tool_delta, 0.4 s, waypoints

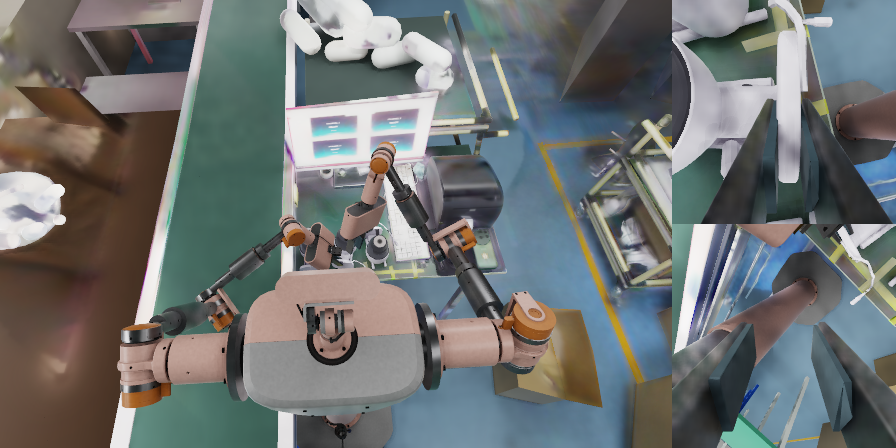R 28 1018 509, -22 91 -35, 69 40 61, 31. L -20 1232 556, 53 85 -7, -15 1 -99, 8. Camera 1309, -2 87 50, 100 3 0

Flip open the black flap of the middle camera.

R500500500 L497498504500500500492
